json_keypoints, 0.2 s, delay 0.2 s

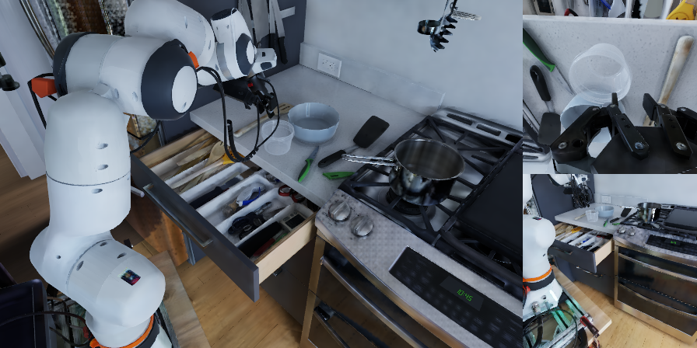R 572 413 118, 36 -1 -93, -24 96 -10, 42. Camera 77 -434 720, 37 65 -66, 87 -49 -1
{"arm": {"points": [529.1, 414.1, 230.3, 579.4, 383.2, 121.3, 564.3, 442.6, 115.0]}}

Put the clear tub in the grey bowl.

{"arm": {"points": [522.8, 411.4, 229.1, 576.2, 380.4, 121.5, 561.1, 440.5, 114.8]}}
